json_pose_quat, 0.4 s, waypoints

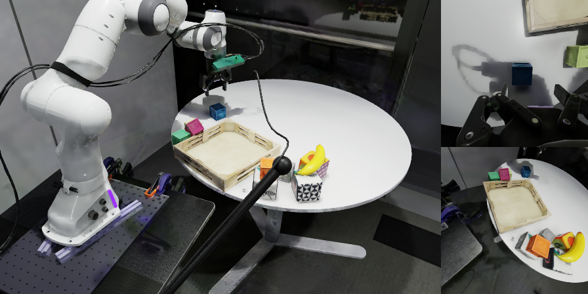R 723 -68 125, 0 0 -100, -86 51 0, 88. Camera -550 -676 829, 74 34 -57, 42 -91 0
{"arm": {"position": [0.723, -0.068, 0.125], "rotation": [0.001, 0.495, -0.869, 0.000], "gripper": 0.088}}

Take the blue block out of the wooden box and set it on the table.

{"arm": {"position": [0.726, -0.068, 0.124], "rotation": [0.000, 0.494, -0.869, 0.001]}}
